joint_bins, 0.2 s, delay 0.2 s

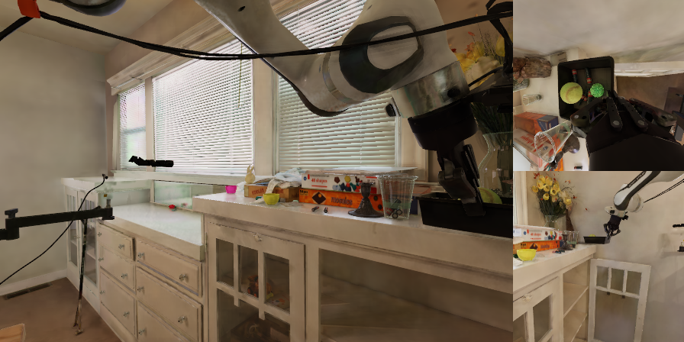R joints -21 27 -6 -94 3 148 -120, 705 -351 79, 38 -21 -90, -92 -10 -37, 9. Camera 199 -448 152, 62 79 -4, 79 -62 -1

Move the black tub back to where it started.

131 146 127 157 127 117 134 0
